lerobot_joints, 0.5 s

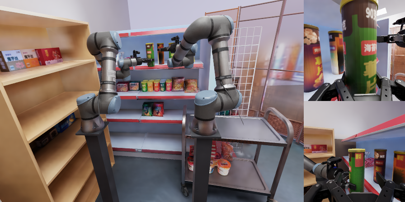R joints -68 -109 -106 34 133 0, 587 -65 161, 42 91 0, 91 -42 0, 88. L joints -89 -118 -108 46 35 0, 634 22 73, 59 -81 0, -81 -59 0, 68. Camera -821 -194 237, 92 15 -37, 14 -99 -7
{"right_j1.pos": -67.9, "right_j2.pos": -108.9, "right_j3.pos": -105.7, "right_j4.pos": 34.3, "right_j5.pos": 133.3, "right_j6.pos": -0.2, "right_grip.pos": 100, "left_j1.pos": -88.9, "left_j2.pos": -118.0, "left_j3.pos": -108.1, "left_j4.pos": 46.1, "left_j5.pos": 35.0, "left_j6.pos": -0.3, "left_grip.pos": 78}

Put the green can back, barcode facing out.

{"right_j1.pos": -67.9, "right_j2.pos": -108.8, "right_j3.pos": -105.8, "right_j4.pos": 34.4, "right_j5.pos": 133.0, "right_j6.pos": -0.2, "right_grip.pos": 100, "left_j1.pos": -89.2, "left_j2.pos": -119.7, "left_j3.pos": -105.5, "left_j4.pos": 45.2, "left_j5.pos": 31.1, "left_j6.pos": -0.3, "left_grip.pos": 49}
